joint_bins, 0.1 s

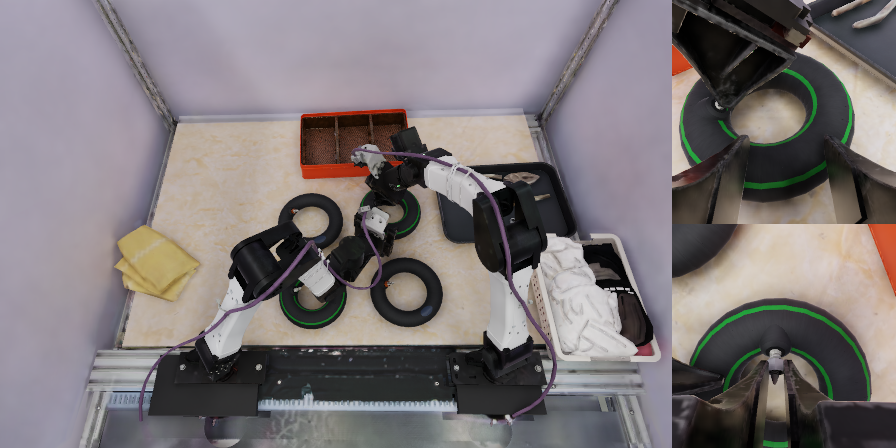R joints 24 117 87 -30 -25 -36, 416 -63 69, 23 58 -79, 91 -40 -3, 12. L joints -55 126 47 74 -21 -1, 346 -77 62, 83 -55 -8, -55 -83 0, 56. Camera -160 10 979, 48 4 -88, 1 -100 -4

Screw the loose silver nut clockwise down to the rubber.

124 131 130 127 126 164 0 128 128 128 128 128 128 167
